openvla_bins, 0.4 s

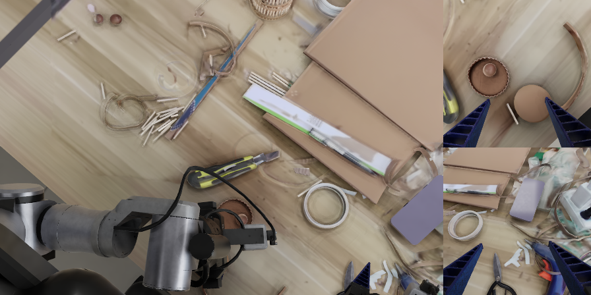R 311 236 877, 32 -55 77, 91 40 -9, 103. L -1 189 948, 29 20 94, 7 97 -23, 86. Camera 1023, 0 -24 -97

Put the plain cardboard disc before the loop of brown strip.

128 128 128 128 128 128 255 120 139 128 126 124 138 221
